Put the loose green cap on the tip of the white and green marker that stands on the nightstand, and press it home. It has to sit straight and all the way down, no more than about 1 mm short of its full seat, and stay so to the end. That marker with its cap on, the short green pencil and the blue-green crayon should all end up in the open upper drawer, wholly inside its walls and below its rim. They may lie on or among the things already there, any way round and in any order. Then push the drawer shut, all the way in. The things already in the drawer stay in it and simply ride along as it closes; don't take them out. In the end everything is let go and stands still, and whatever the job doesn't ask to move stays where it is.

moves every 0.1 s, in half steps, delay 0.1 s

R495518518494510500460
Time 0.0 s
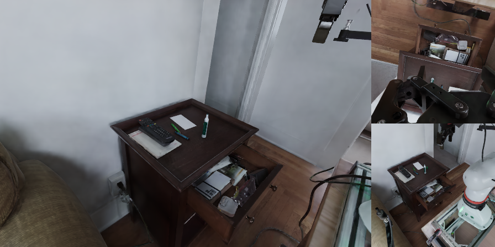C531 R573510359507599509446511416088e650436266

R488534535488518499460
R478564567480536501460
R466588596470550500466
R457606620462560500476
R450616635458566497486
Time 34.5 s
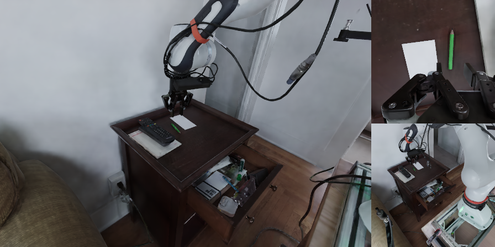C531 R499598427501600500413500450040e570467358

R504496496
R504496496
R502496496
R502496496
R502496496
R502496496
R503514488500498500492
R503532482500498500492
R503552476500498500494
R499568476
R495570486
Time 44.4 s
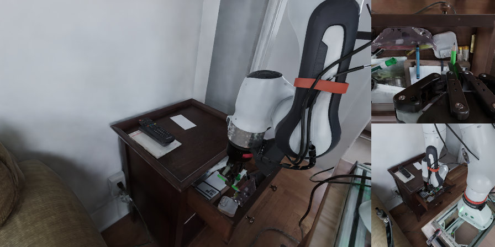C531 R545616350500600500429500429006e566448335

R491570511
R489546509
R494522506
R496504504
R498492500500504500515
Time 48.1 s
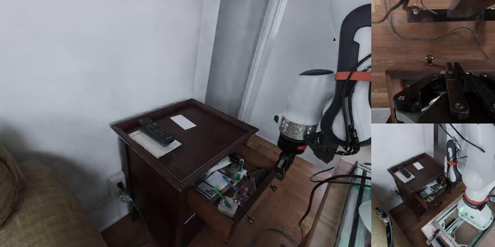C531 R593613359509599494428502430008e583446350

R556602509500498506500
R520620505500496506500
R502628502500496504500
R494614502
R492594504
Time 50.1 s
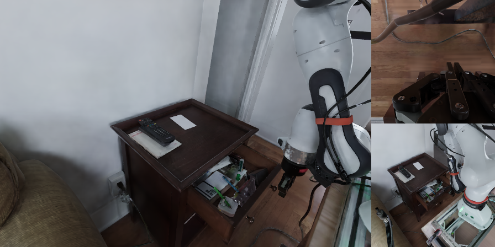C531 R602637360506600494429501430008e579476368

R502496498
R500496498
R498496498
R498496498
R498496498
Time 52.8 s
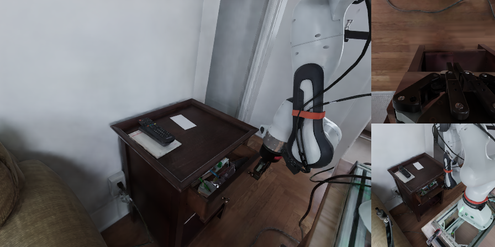C531 R583636380494600507429501430008e582473369

R440504565513498515500
R451506553511500513500
R455508543509500513500
R457510542509500511500
R459510542509500511500
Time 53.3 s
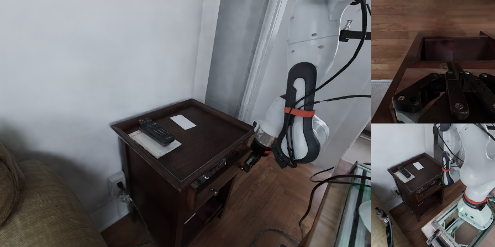C531 R576636388489599512429501429008e583473369

R464510536508500508500e511522513
R470512530508502508500e511522513
R476512525506500508500
R481512519504500506500
R483512517504500506500
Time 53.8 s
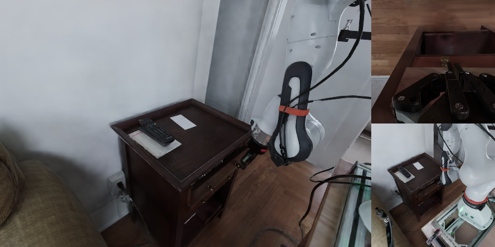C531 R573635391487598514429501430008e584473370

R483512517504500504500
R485512515504500504500
R487512513
R487512513
R487512513
R487512513
R487512513
R487512513
R487512513
R487512513
R487512513
R487512513
R502506498500500500500
R517498481498500498500
R536468462492500494540
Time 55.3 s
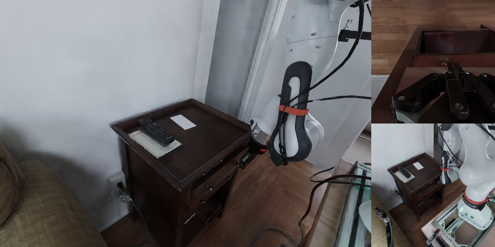C531 R572635391487598514429500430008e585472370

R556436441489500489540
R558386441487500487540
R549344445487498487540
R537324452489498489540
R533318454489498491540
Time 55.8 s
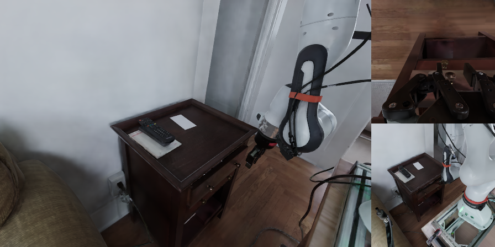C531 R578624387491599510428501430045e589461365

R531346454490498493539
R527376454490500493529
R523420457492500496520
R516456463494500496510
R512482469
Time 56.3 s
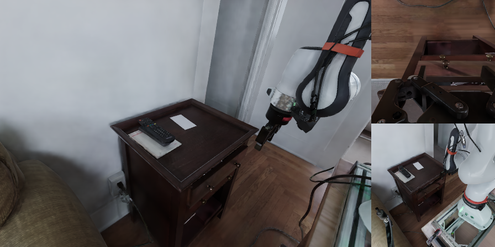C531 R581601385494600507429501430088e602437348

R508496472
R506500474
R505500478
R505498482
R505496490
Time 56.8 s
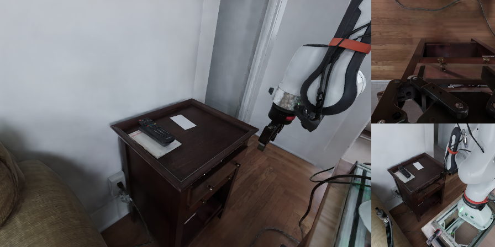C531 R582600382495600505430500429088e603435345

R504494496
R504496500
R502498502
hold
hold
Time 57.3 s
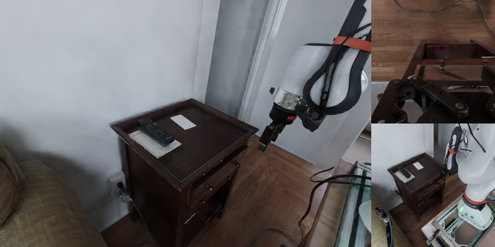C531 R582599381495600505429500430088e604434344

hold
hold
hold
hold
hold
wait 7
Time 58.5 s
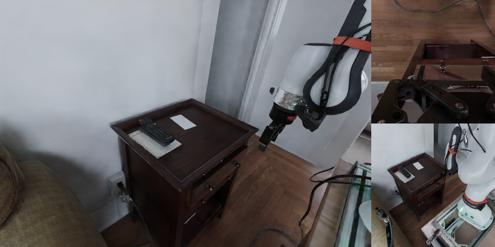C531 R582599381495600505429500429088e604434344

done
